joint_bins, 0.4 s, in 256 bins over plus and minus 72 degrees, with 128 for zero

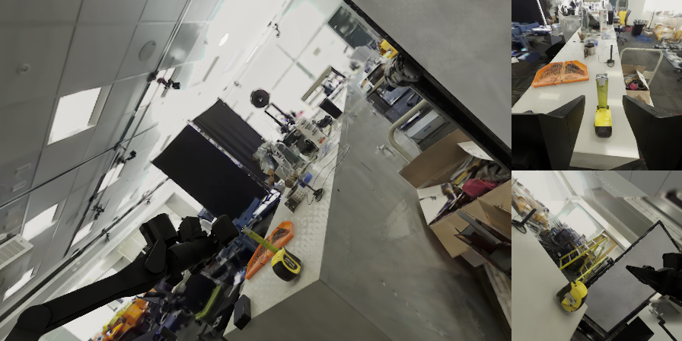R joints 25 82 56 0 -4 -2, 400 200 226, 78 44 -44, 49 -87 0, 44. Camera 152 -529 342, 54 84 -7, 52 -40 -76

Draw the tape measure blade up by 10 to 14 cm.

128 128 127 128 128 128 133
